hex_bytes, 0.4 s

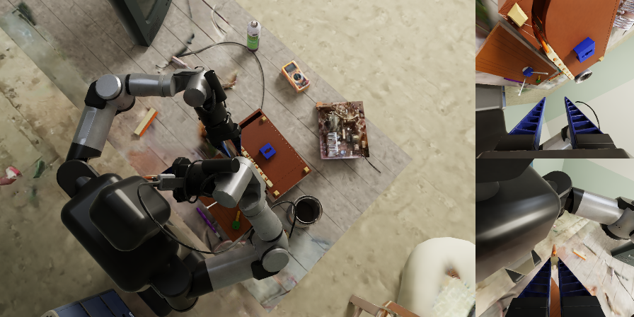R -233 1044 178, -83 56 10, -3 -21 98, 14. L -18 1213 295, 40 75 -53, 91 -39 14, 40. Camera 1451, -1 97 22, 100 1 0

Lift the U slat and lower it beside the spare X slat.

800800800800800800FFF7DE9F6B1087B9A2288B19
